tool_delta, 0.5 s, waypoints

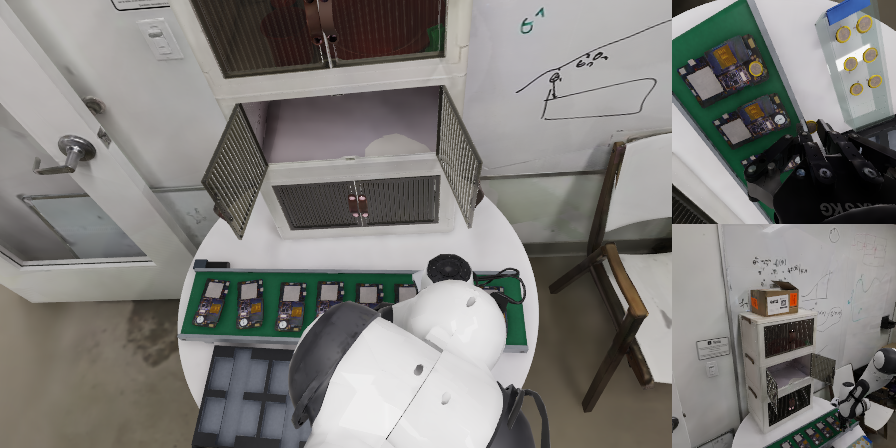R 66 1068 351, -1 100 1, -47 1 -88, 20. Camera 1166, -13 84 53, 99 15 0

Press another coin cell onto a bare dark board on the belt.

R498456521499501453481
